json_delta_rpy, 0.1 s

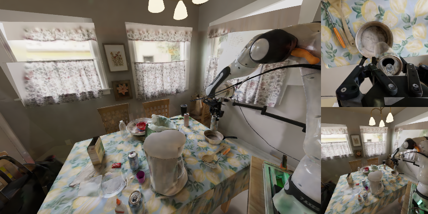R 416 -432 208, 0 1 -100, 83 -56 0, 58. Camera 228 478 663, 63 -69 -36, -75 -66 -7

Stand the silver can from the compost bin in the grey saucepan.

{"arm": {"position": {"x": 3.6, "y": -0.1, "z": -10.0}, "rotation": {"roll": -0.4, "pitch": -0.2, "yaw": 0.0}, "grip": 0.65}}
